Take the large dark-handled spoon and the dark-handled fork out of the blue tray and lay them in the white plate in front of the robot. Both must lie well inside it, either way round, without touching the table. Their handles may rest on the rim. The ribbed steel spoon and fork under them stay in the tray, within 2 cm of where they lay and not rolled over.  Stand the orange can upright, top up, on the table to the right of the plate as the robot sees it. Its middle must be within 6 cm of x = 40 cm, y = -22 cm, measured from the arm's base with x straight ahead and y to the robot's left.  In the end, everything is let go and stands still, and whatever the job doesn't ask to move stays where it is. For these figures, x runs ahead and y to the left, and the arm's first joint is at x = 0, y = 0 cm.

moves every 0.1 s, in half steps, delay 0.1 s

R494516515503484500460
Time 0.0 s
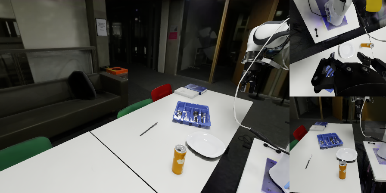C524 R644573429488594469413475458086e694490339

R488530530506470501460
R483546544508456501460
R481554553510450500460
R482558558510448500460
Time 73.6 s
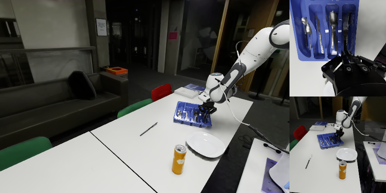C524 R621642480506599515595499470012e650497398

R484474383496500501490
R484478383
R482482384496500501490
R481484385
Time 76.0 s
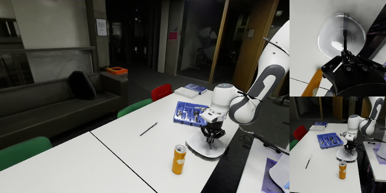C524 R600642412502600504596499470012e655486370

R502492470
R504490476
R506490482
R509490485
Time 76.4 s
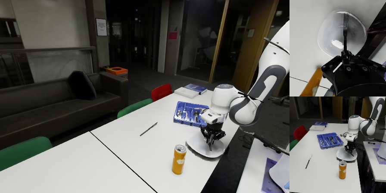C524 R599642409502600503595499470012e654486369

R510490487
R510490487
R510490487
R510490490
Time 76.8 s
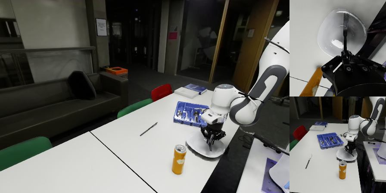C524 R599642409502600503595499470012e655486368

R508492494
R506494498
R506498501
hold
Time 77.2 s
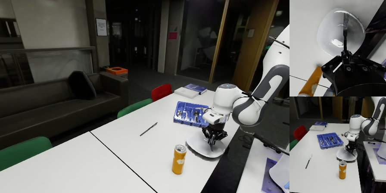C524 R600641407501600504595500470012e657486366

R500502503
R500504503
R500504503
R498504504
R497504502
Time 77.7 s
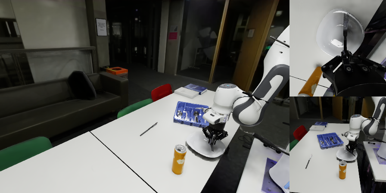C524 R601641407502600504595500469012e657485366

R497504502
R497504502
R497504502
R498520501
R500534503
R499544506
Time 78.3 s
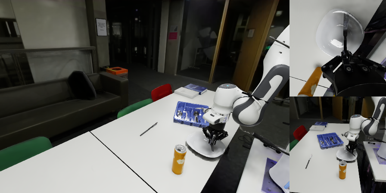C524 R601641407502600504595499469012e656486367

R497546505
R494536505
R492530506
R492524506
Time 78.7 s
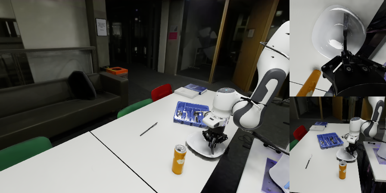C524 R602647407503600503595498470012e652487372

R493524508
R496524508
R497524510
R496522508
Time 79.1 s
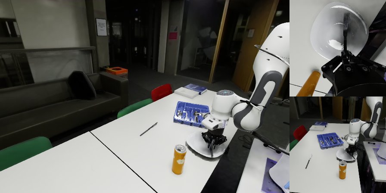C524 R602650407504600503595498470012e649489375

R495516507
R492510503
R494506502
R494504502
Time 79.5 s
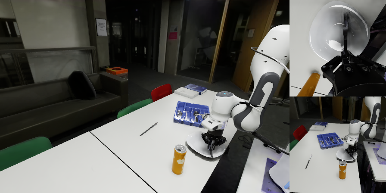C524 R602651408504600503595498469012e648490378

R494504502
R494504502
R496504501
R497502500
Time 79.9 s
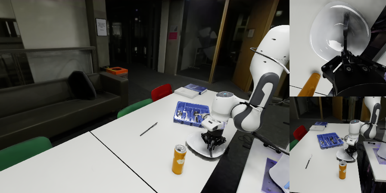C524 R602652408503600504595499469012e647490378

hold
hold
hold
R500502500498500501514
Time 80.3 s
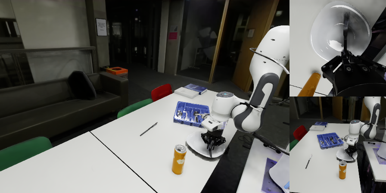C524 R601652408502600504595499470012e647490378

R502502499500500500511
R502502499500500500511
hold
hold
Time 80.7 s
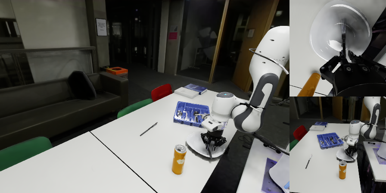C524 R601652408502600504595499470023e647490379

hold
hold
hold
hold
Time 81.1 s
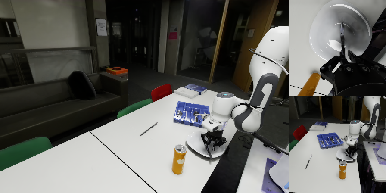C524 R601652408502600504595499470023e647490379

hold
hold
R499450506503500498500
R501406512506500495500
R506394536509498493500
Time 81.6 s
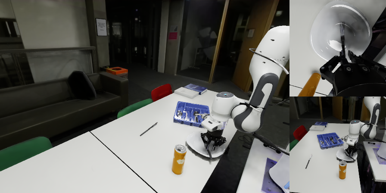C524 R601651409502600504595499469023e648489377

R514396560512496493500
R525416574512496493500
R531452585508498491500
R532480592507496489500
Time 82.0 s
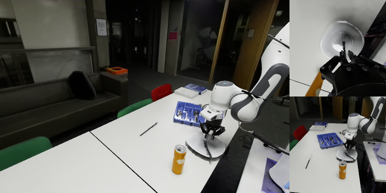C524 R600638417504599510595500469023e657486368

R528500597504496489500
R523508574501496492500
R518516575501498492500
R516518579500496490500
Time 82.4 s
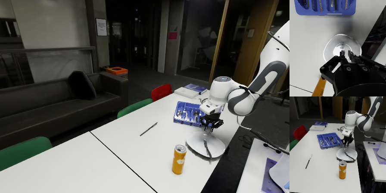C524 R603635429506599515595499469023e658486370

R516518592503496490500
R513518574501498492500
R514518578501500492500
R513520581501500492500
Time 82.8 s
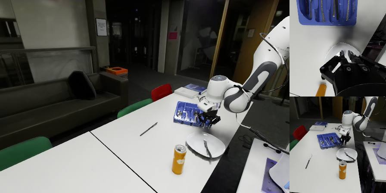C524 R605636441508598518595497470023e655487376

R515518593503500490500
R513518574501500492500
R512518577501500492500
R512520580501500492500
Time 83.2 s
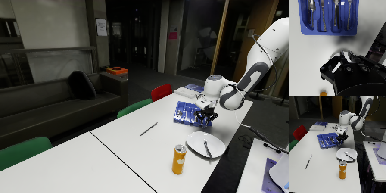C524 R607637452510597520595496470023e653490383

R515518593503498490500
R513516574501498492500
R512518577501498492500
R513520581501498492500
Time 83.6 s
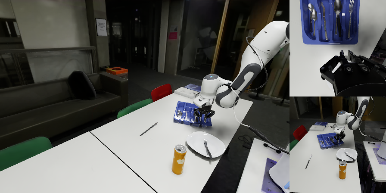C524 R608638464513597523595495469023e651492389

R515518593503496490500
R513516574501496492500
R512518580501496492500
R512520583501496492500
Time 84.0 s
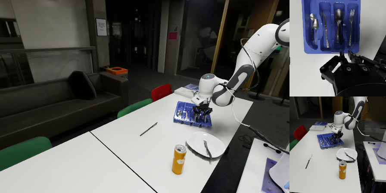C524 R610639475515596525595494469023e649495395

R512518590501496492500
R511518575501496494500
R510518568501496494500
R509518557499496493500
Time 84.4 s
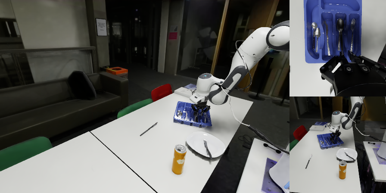C524 R611640487517595528595493469023e647499400

R507516551499498493500
R505514545498498494500
R505512539
R506512533499496496500
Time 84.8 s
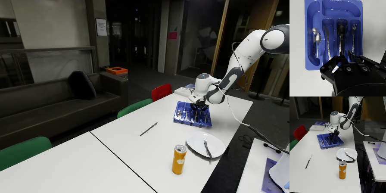C524 R612641494518594529595491468023e645502404

R507510528
R506510523
R505510522
R503510523
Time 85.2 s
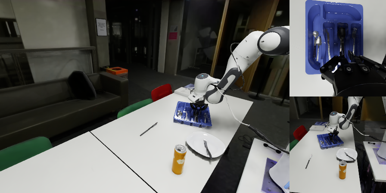C524 R613642497519593530595491469023e645503405

R504510518
R503510510
R502510506
R501508502
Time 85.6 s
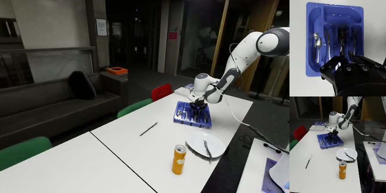C524 R613642500519593531595491469023e645504407

R501508502
R503508500
R502506499
R499506498
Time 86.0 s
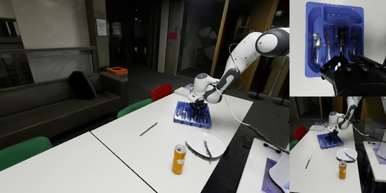C524 R613643500520593531595490470023e645505407

R496504498
R495502497
R498500497
hold
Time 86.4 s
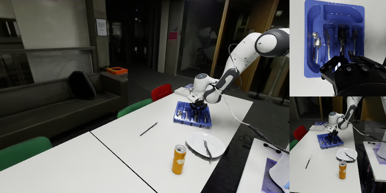C524 R613643500519594529595490470023e645505408

hold
hold
hold
R498524501502500499481
R498544501502500499481
